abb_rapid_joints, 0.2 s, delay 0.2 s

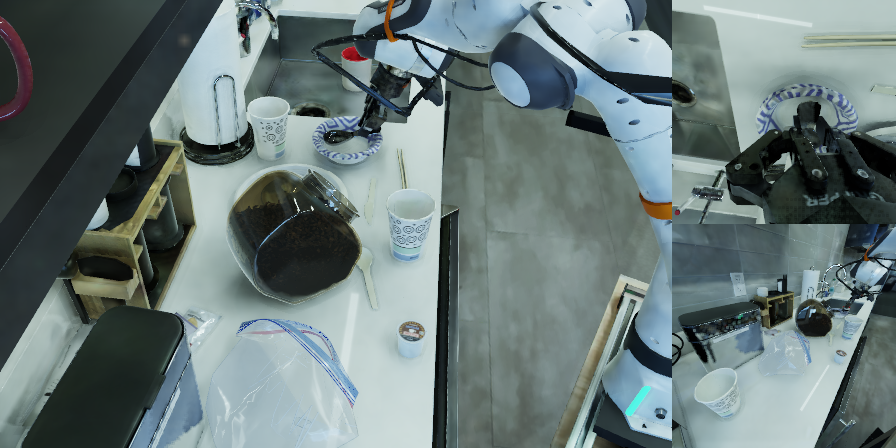R joints 4 39 -35 -97 55 136 -90, 680 -278 68, 36 11 -93, -49 87 -8, 27. Camera 76 858 915, 38 -65 -66, -86 -51 0
MoveAbsJ [4.2,38.9,-34.9,-96.9,54.6,136.1,-90.5], vmax, fine, tool0;
g_MoveTo 27.4;

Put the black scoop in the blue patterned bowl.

MoveAbsJ [2.2,40.5,-32.7,-96.2,58.0,137.6,-91.4], vmax, fine, tool0;
g_MoveTo 0.1;
